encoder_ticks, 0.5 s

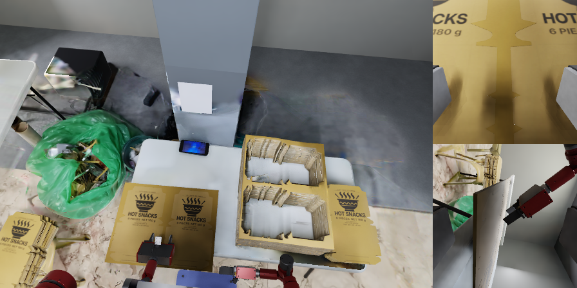R joints 102 -105 95 45 70 -80 -40, 180 -79 42, -1 99 -11, -14 11 98, 78. L joints -43 -110 128 -97 89 37 -65, 290 225 38, 74 1 -67, 1 -100 0, 77. Camera 77 -28 1398, 49 3 -87, 10 -99 2
3203,851,3125,2565,2845,1143,1594,78,1558,793,3504,946,3059,2466,1309,77

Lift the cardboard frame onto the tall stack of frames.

3236,827,3124,2511,2803,1180,1680,78,1558,793,3504,946,3059,2466,1309,77
